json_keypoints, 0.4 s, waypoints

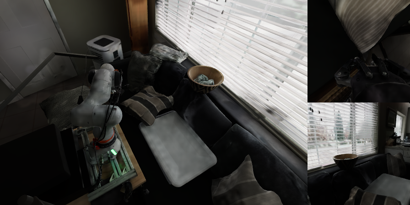R 178 534 94, -8 -43 -90, -51 -76 40, 48. Camera 38 -546 1257, 33 60 -73, 88 -48 0
{"arm": {"points": [187.2, 584.8, 202.0, 194.9, 559.6, 80.1, 160.2, 507.8, 107.7]}}

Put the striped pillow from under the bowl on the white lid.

{"arm": {"points": [200.2, 619.7, 274.1, 220.3, 605.6, 151.7, 173.6, 558.5, 168.6]}}
